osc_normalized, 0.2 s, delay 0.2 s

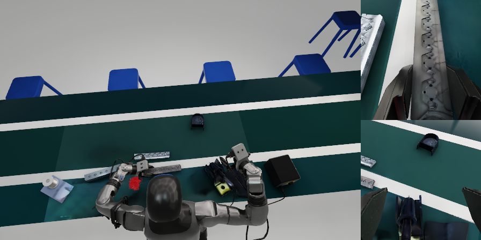R 233 -275 264, 76 32 -57, 38 -93 -2, 82. L 263 98 26, 5 -82 -58, -100 -6 0, 35. Camera -98 -43 1153, 51 -3 -86, -9 -100 -2

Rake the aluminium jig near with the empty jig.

[0.000, 0.000, 0.000, 0.000, 0.000, 0.000, -1.00, 0.002, -0.001, -0.019, 0.000, 0.000, 0.000, 1.00]
